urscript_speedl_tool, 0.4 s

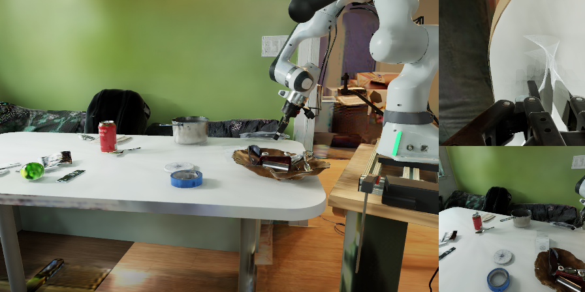R 258 330 1430, -42 91 7, -16 0 -99, 22. Camera 352, 0 25 97, 100 0 0

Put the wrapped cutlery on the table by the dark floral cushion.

speedl(in_tool([0.001, -0.002, 0.001, 0.00, 0.00, 0.00]), a=5)
rq_move(242)
